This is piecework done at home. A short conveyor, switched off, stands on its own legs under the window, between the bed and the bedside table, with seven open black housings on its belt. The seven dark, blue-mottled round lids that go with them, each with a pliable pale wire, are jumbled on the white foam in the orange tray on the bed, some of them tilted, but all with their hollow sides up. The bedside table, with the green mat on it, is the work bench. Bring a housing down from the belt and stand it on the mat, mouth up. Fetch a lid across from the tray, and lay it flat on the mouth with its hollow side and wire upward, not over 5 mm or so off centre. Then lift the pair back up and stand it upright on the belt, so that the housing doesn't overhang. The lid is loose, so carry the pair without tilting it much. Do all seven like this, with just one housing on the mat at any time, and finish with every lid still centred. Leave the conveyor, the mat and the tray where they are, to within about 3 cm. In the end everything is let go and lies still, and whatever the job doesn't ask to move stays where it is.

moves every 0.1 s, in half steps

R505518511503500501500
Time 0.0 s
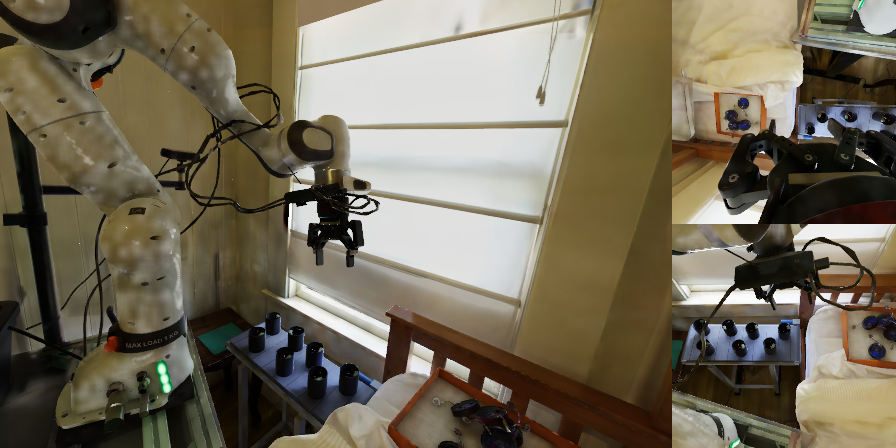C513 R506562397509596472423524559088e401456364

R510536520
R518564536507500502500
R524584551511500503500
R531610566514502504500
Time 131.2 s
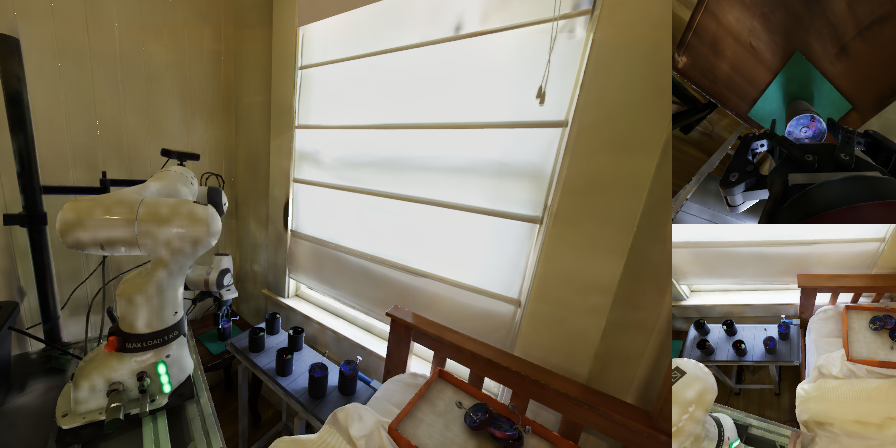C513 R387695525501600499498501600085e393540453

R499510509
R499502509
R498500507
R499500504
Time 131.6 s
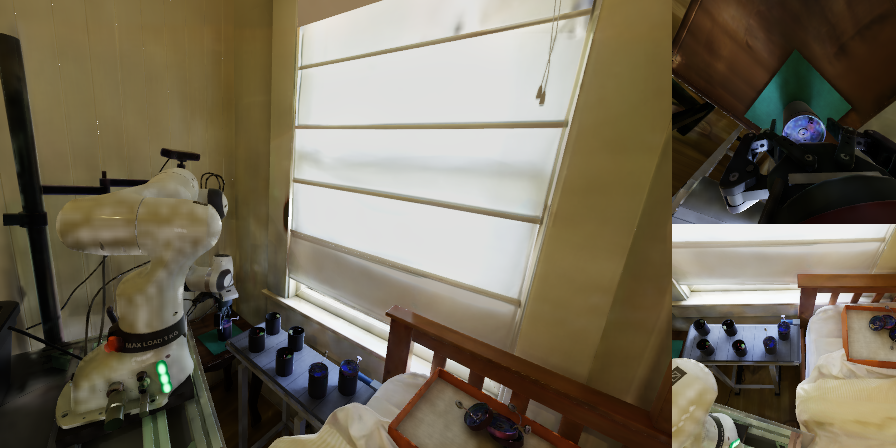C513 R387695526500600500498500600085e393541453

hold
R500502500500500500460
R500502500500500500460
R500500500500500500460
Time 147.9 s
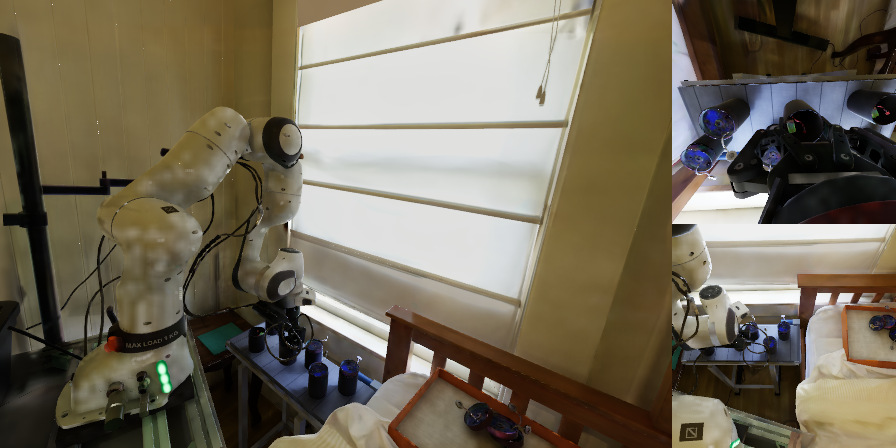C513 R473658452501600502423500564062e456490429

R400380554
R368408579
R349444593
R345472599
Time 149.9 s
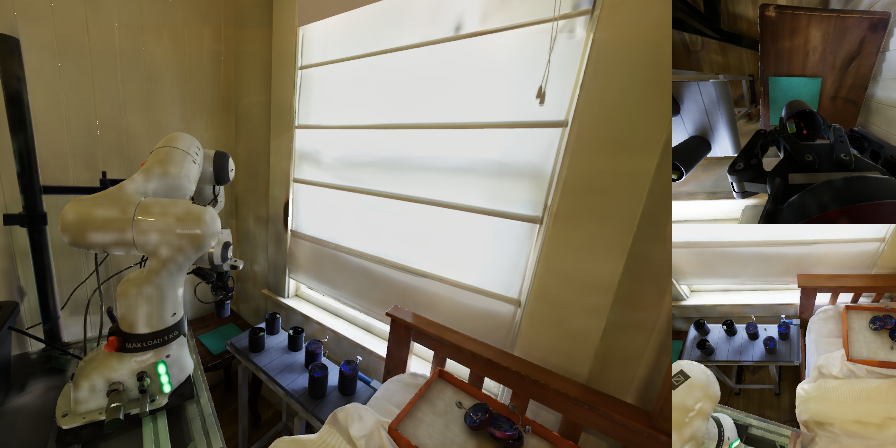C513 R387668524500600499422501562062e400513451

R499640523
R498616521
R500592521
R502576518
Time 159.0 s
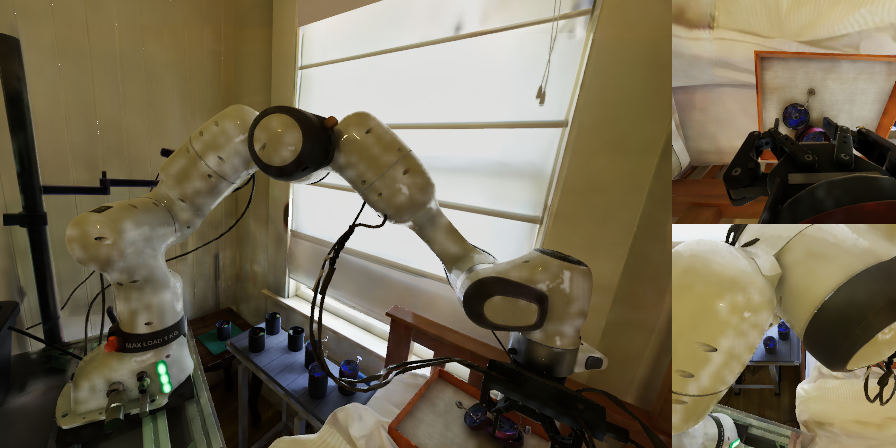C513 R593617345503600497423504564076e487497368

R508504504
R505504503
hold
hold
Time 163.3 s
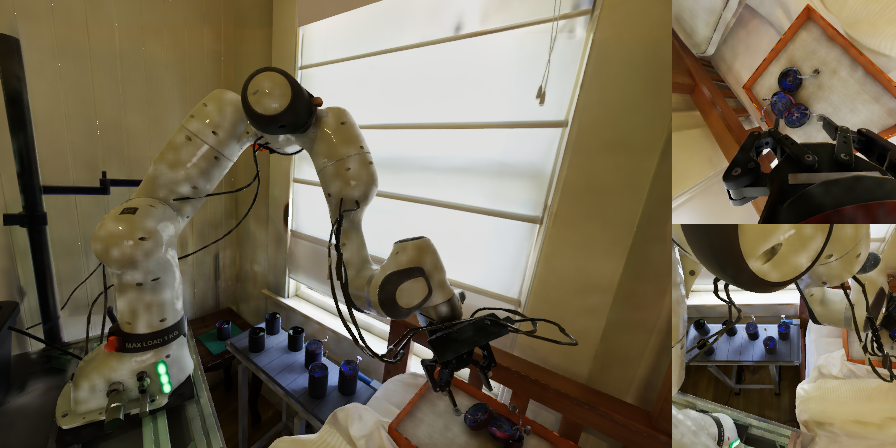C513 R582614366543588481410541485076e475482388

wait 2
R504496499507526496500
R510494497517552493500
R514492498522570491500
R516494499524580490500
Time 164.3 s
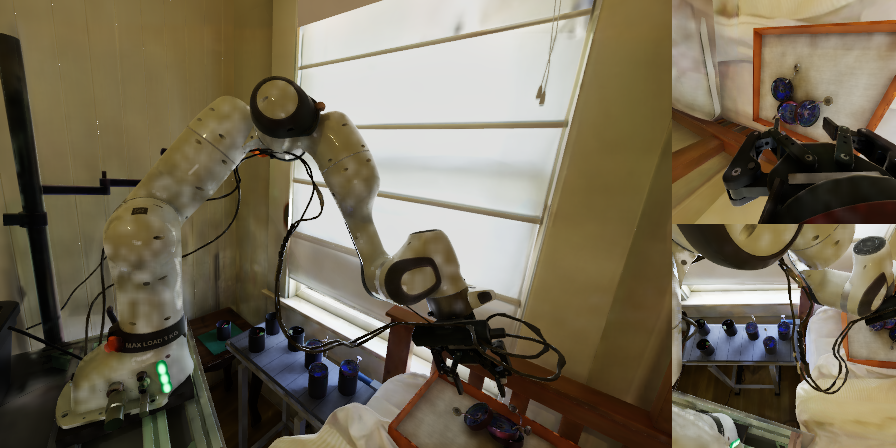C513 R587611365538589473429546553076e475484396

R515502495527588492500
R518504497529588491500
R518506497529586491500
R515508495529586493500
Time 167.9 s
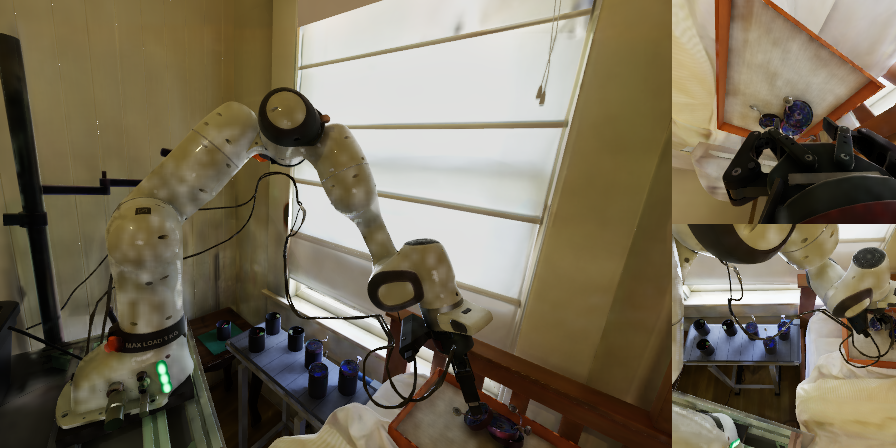C513 R583617368539590481526509596076e476487400

R492492507
R494496500
hold
hold
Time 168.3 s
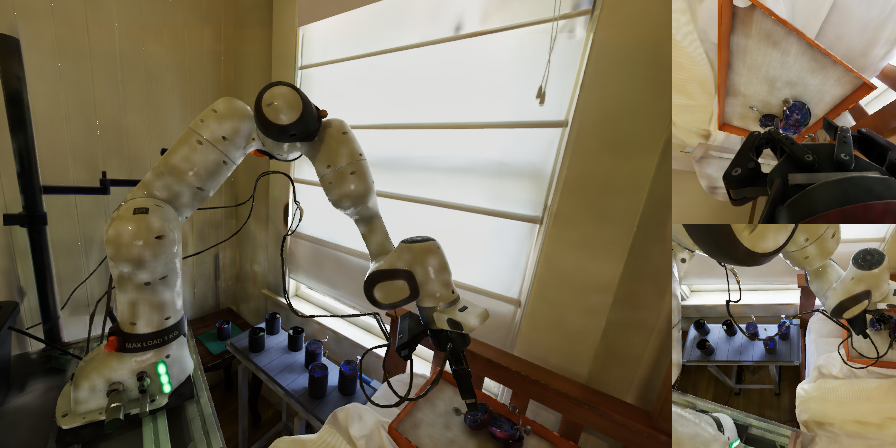C513 R582615368540590482526507596076e475485398

R502504499
R504504501
R504504499
R504504499
R504504499
R504504499
R504504499
R504502499
R504502499
R504502499
R504502499
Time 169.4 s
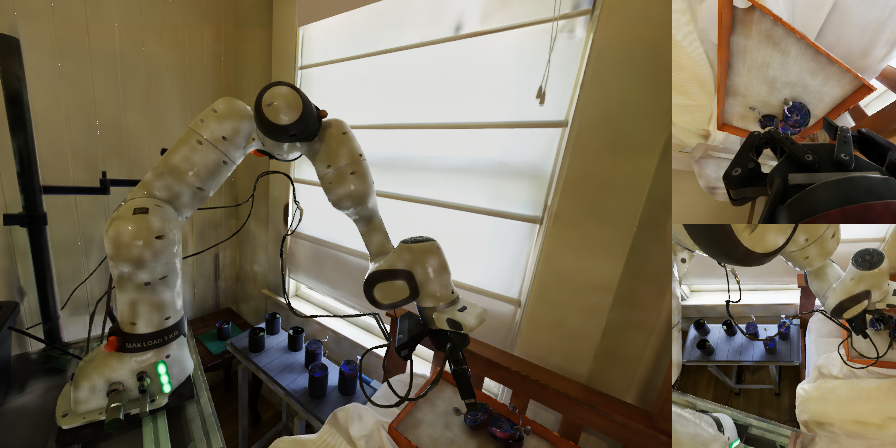C513 R582616369540590482526508596076e475485398

R506502498
R506500498
R506500498
R504498499
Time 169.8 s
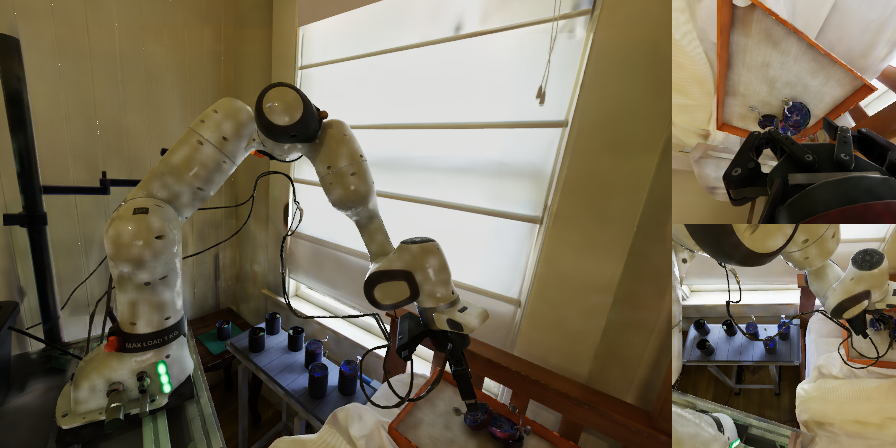C513 R582616369540590482525508596076e475485398

hold
hold
hold
hold
hold
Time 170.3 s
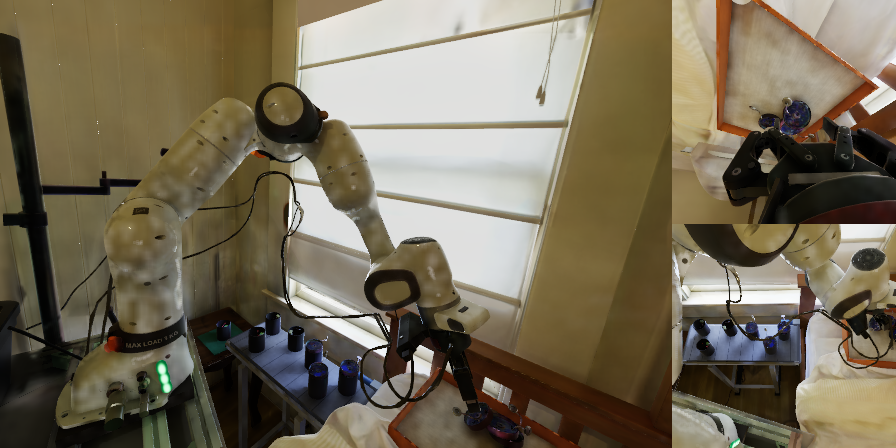C513 R582616368540590482526508596076e475486399

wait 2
R510520497485494505500
R521538493471490509500
R525552494469492510500
R528560495475494508500
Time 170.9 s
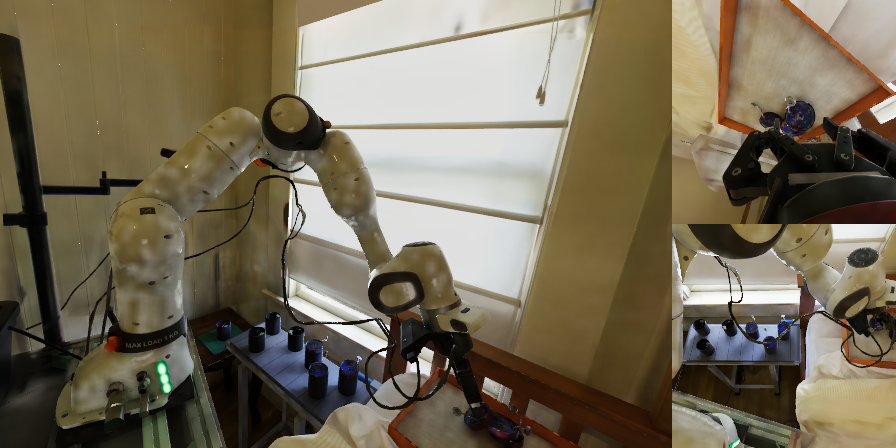C513 R584618367539589475522517596076e476490404

R525554494485496505500
R521542485491498505500
R515526483
R512514486
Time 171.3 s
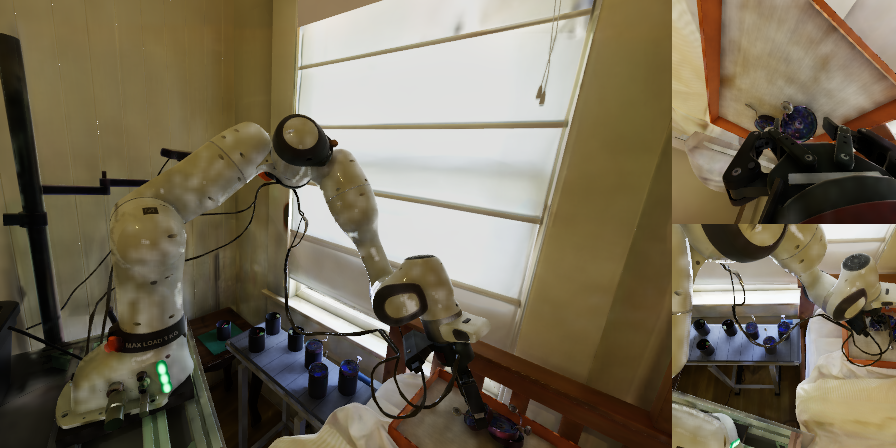C513 R587626366538587470520524595076e480499409

R506508492
R503506495
R499504496
R499504496
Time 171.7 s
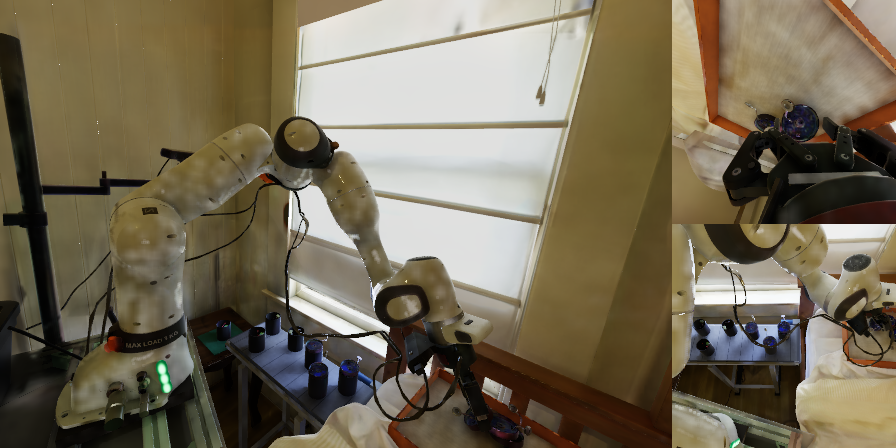C513 R588626366539587469520525595076e480500409

R497504497
R497504497
R497504497503502503460
R498504501503502501460
R499504503503500501460
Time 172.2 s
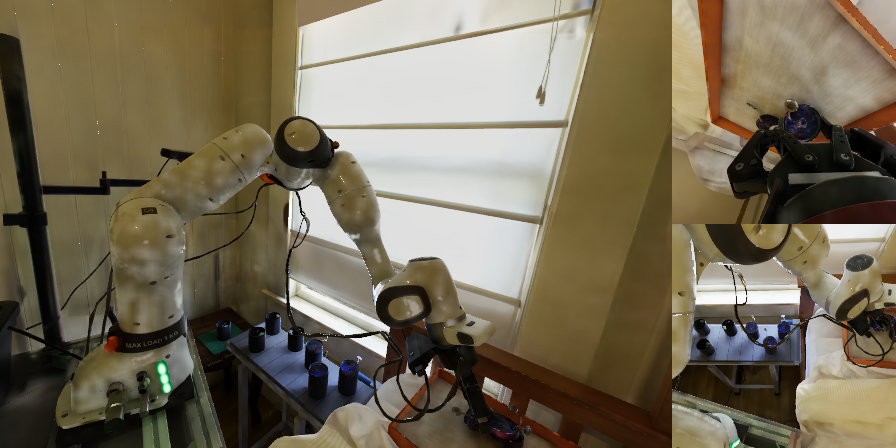C513 R588626365537587469521525595062e480500408

R498504507503500501460
R498502507503500501460
R498502507503500501460
R498502507502500499460
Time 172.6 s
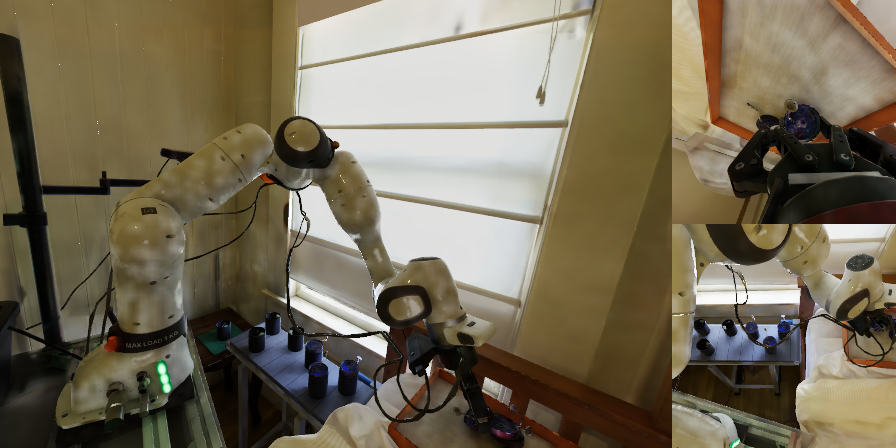C513 R588626365537588469521524595061e480499408

R498502507
R498502507
R498502507
R496486508
R493468511
R486438515
R479410519
R442396537499498504490
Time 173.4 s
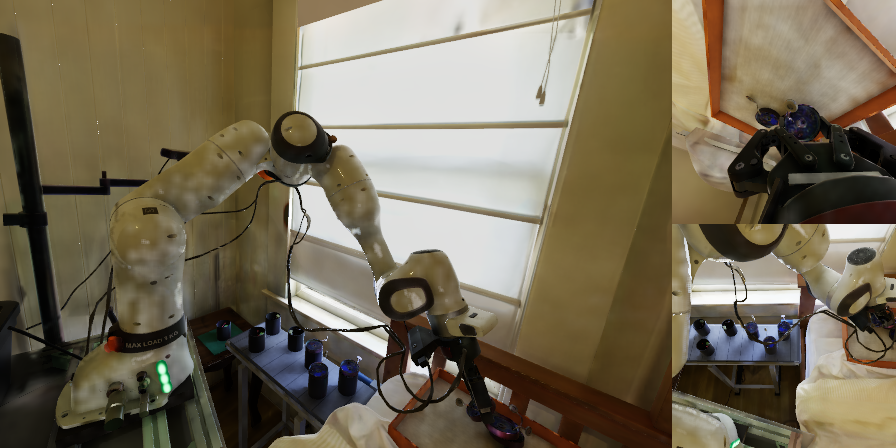C513 R589620367538587470520524595061e478496409

R409394556500498508490
R366430582503490522490
R337466601507482536490
R322494606509476543490
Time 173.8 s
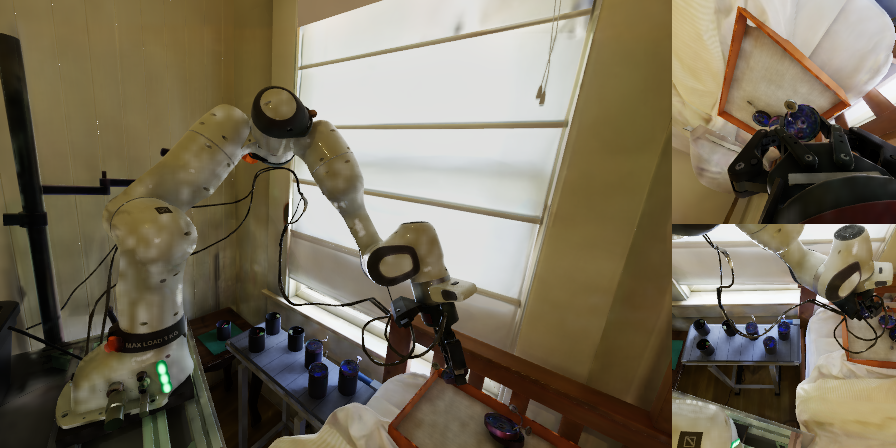C513 R575612380530592473511525596061e466484412

R319504605512474546490
R322506600514470546490
R325506603516468545490
R328508606520466544490
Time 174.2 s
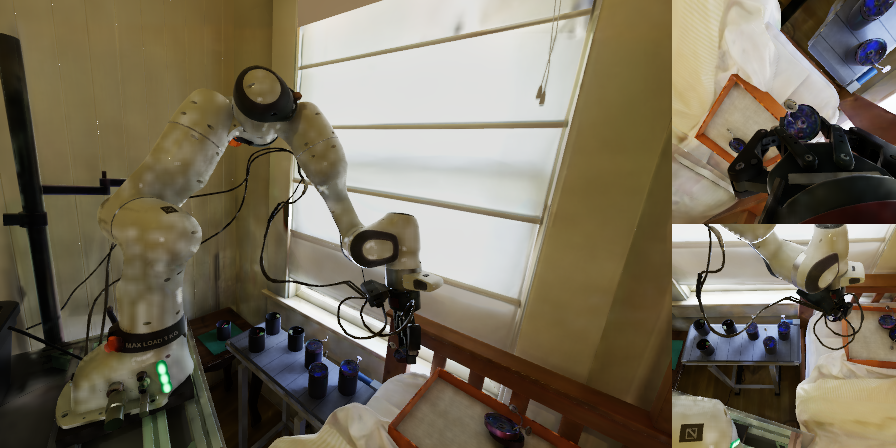C513 R552615397510598481493520598061e458476410

R329510608522464543490
R330512608520464536490
R334514606517464528490
R336516606512464519490
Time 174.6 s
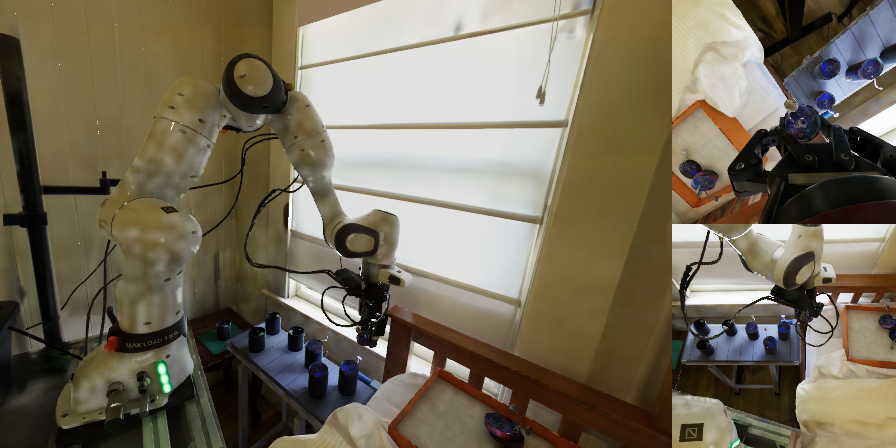C513 R530618415495599489473509596061e452470406

R334518605510464512490
R334520605506464506490
R337522601507464502490
R342522598506464500490
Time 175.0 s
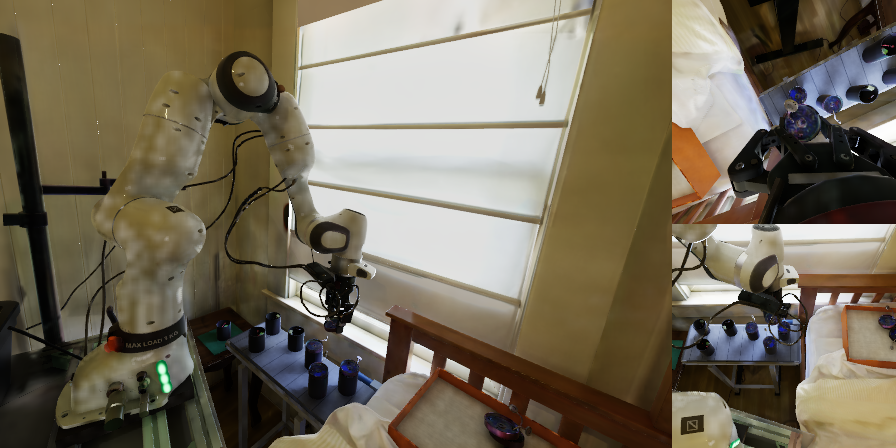C513 R507622434490599490454504589061e446468408

R345524595506466498490
R349524593504468499490
R351526593504468499490
R355526592504470499490
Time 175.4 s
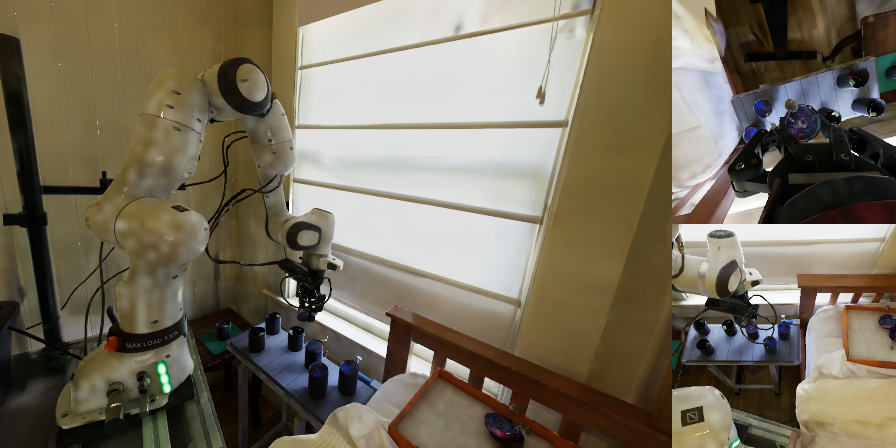C513 R484626451490599491438501579061e439467412

R357530593504470499490
R361534592504470499490
R363540591503470497490
R366544594503478497490
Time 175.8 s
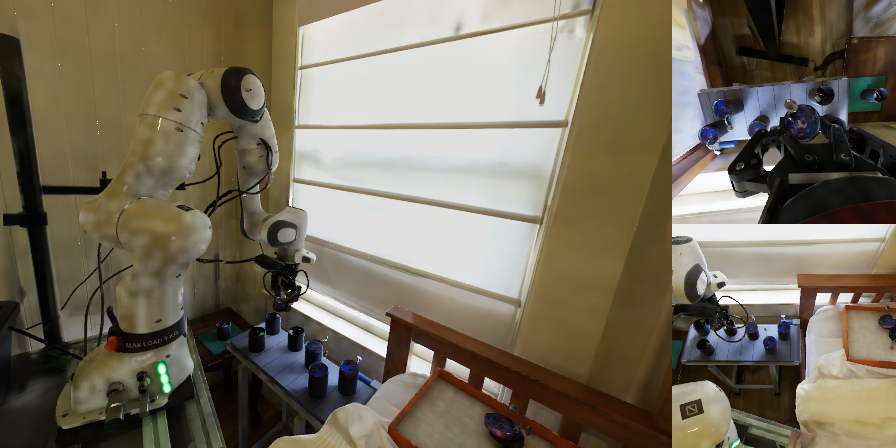C513 R461629467491599491426499567061e433469418

R370546599501484497490
R371548603501492496490
R372550607
R372550607
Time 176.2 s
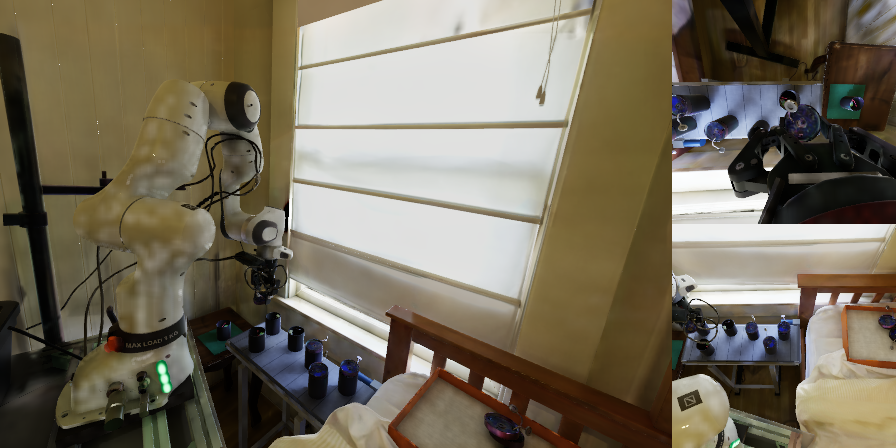C513 R439633484491599492421498562061e426474426

R372552607
R372554607
R372554607497504497490
R372556607495504497490
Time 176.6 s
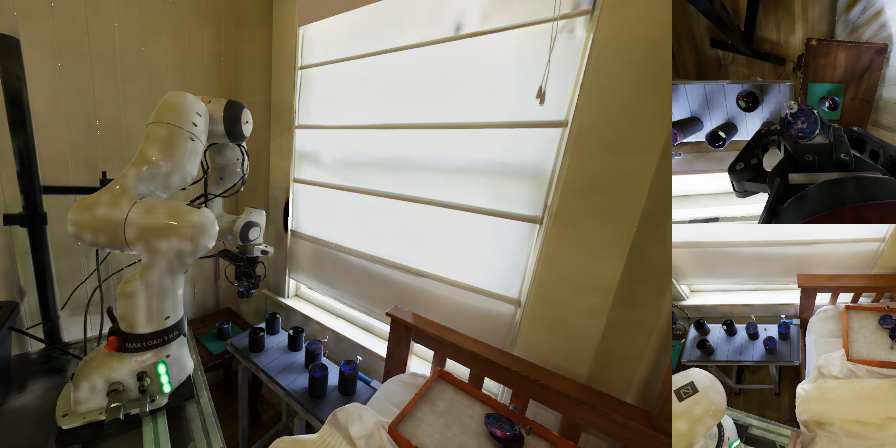C513 R418638501491599493421497562061e418481435

R372558607495504497490
R378574605497504497490
R383592602496502495490
R402624587496502495490
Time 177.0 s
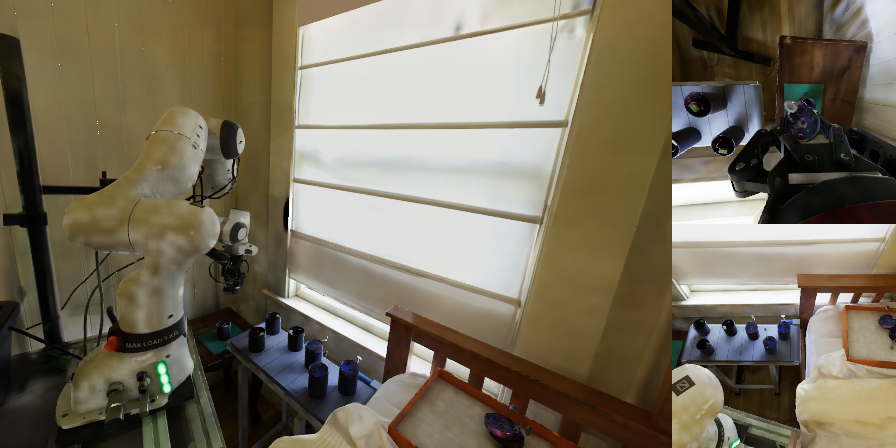C513 R397644517490599493422497563061e410493444

R417648576496502495490
R445662557496502495490
R465666542496500495490
R483650526496500495490
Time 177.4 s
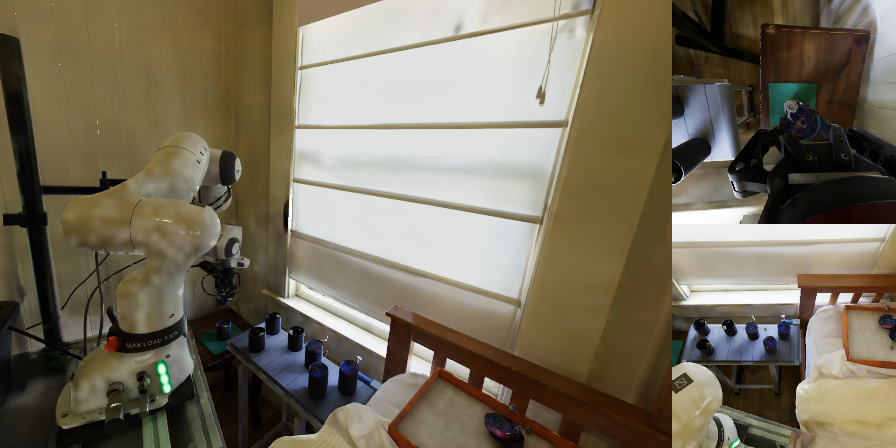C513 R388664525490599492422497563061e405512452

R493632519498500494490
R495608512
R499588509
R498572507
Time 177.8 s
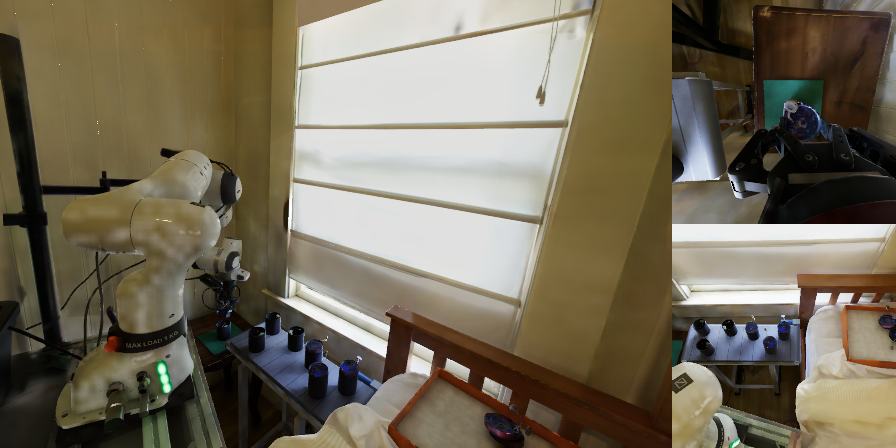C513 R387678526490599491423498563061e404526455

R499562504
R500552500
R501548497
R501542496
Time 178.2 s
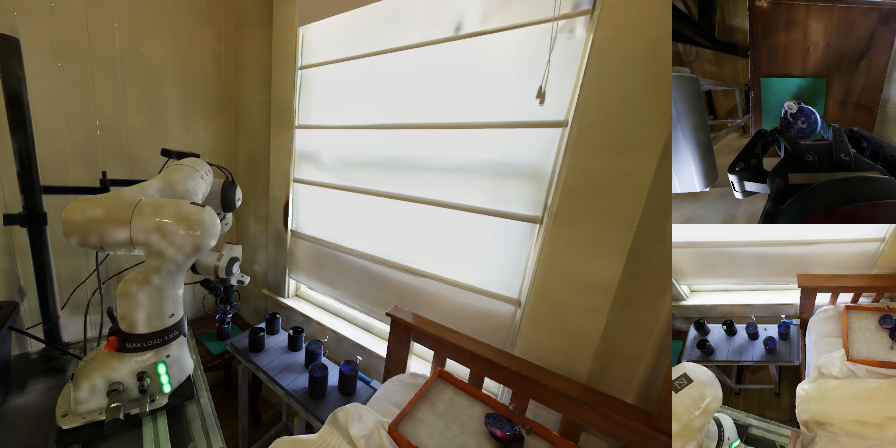C513 R387684527490599491423498563061e404532455

R501538496
R501532496
R503530495
R502524493
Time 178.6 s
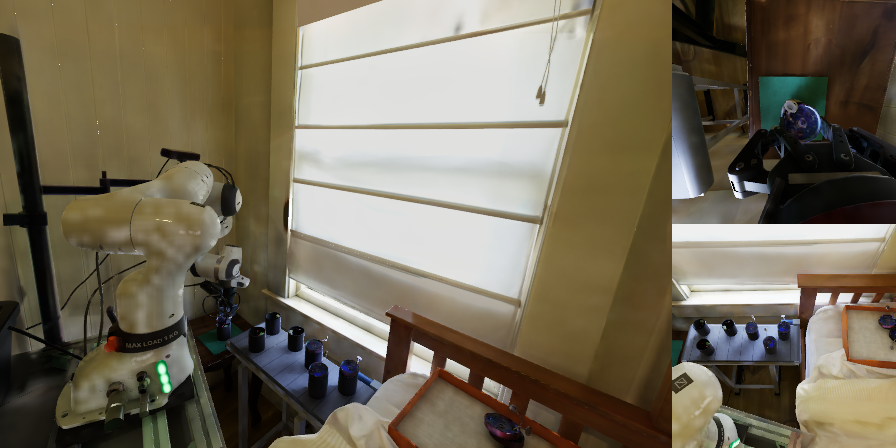C513 R387686527490599491423498563061e404534456

R502522493
R501520491
R503518491
R503518489
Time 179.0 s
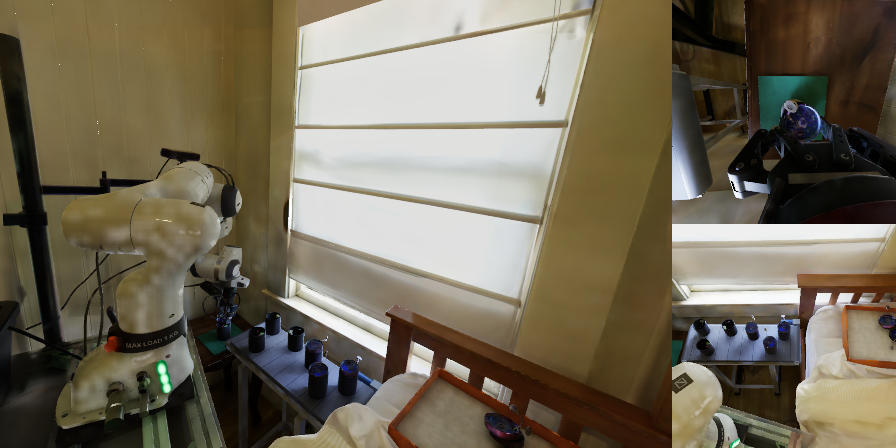C513 R387687528490599492423498563061e404535456

R503518489
R501516491
R501510496
R502504499
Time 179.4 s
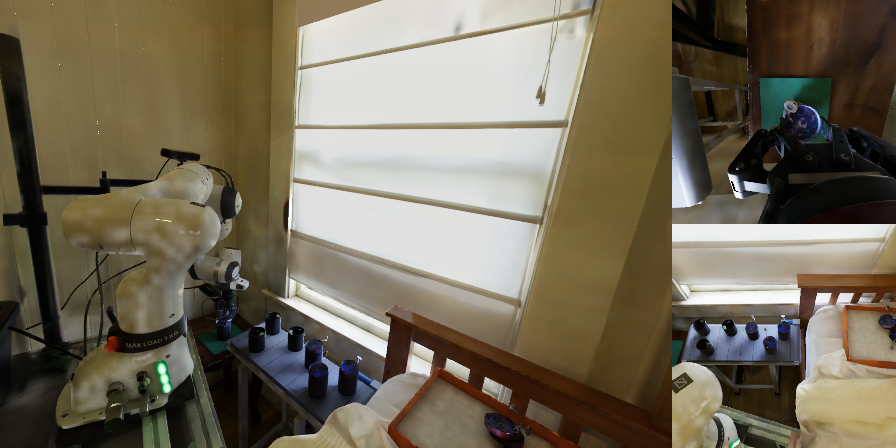C513 R386689526491599491423499563061e403536456

R503500503
R505500503
R505500503
R505500503
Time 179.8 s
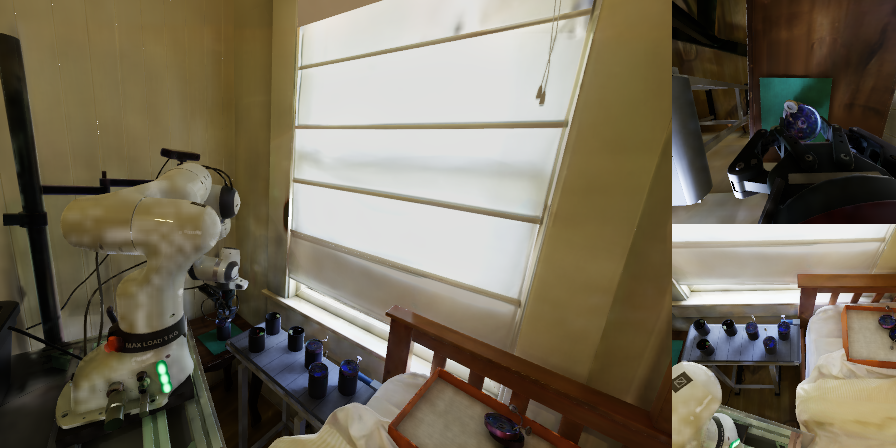C513 R386689526492599491422500563061e402536455

R505500503
R505500503
R505500503
R506500505
R506502505
R506502505
R506504505
R505504503
R505504503
hold
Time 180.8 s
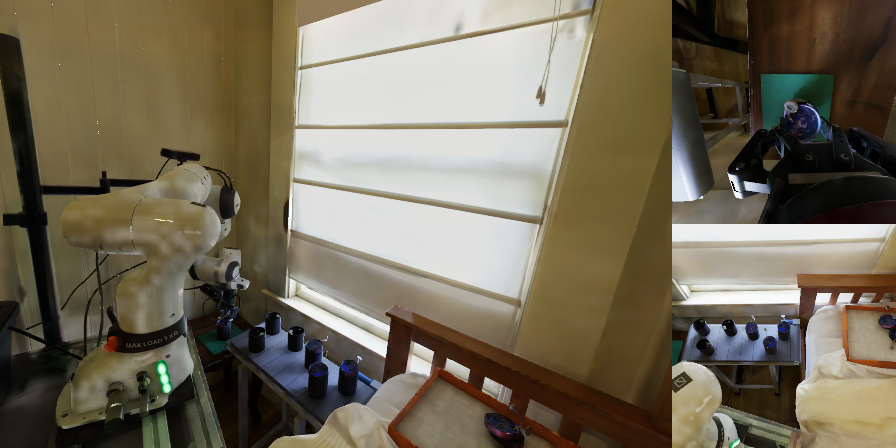C513 R388689527493599491422500563061e402537455

R493502498
R491500499
R491500499
R491500499
R493500498
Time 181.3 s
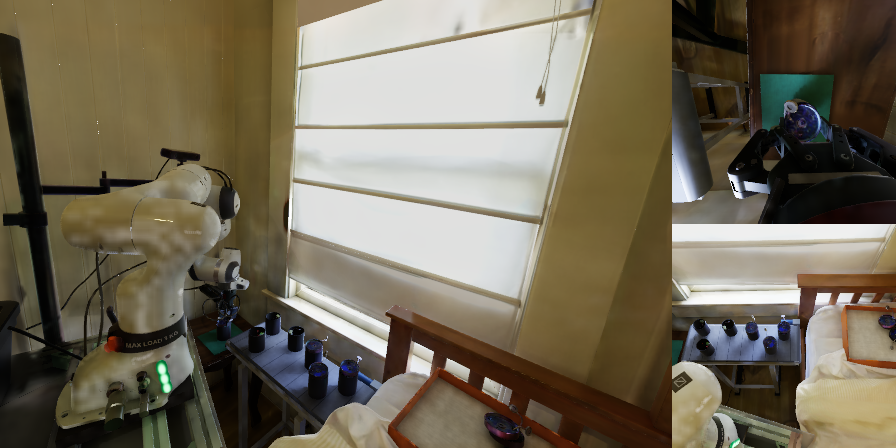C513 R388689527493599491422500563061e402537455

R495500497
hold
hold
hold
R499498498498500501524
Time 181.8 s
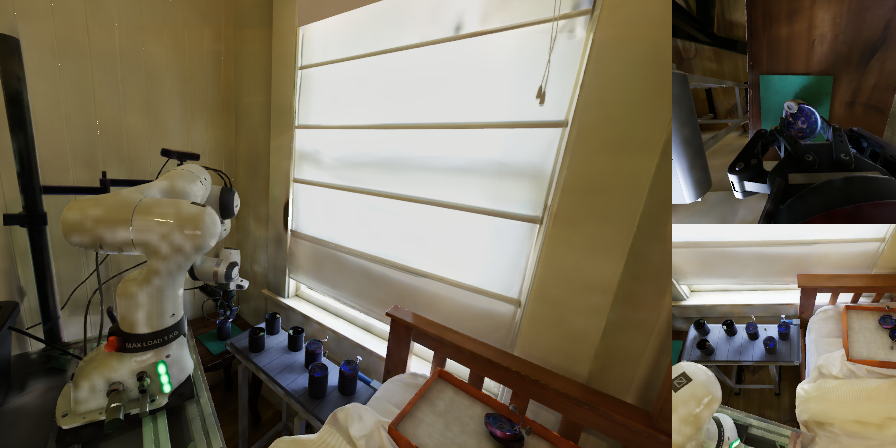C513 R387689527493599491422500563061e402537455

R499500498498500501524
R499500498498500501524
R500500500498500501517
R502500499500500500508
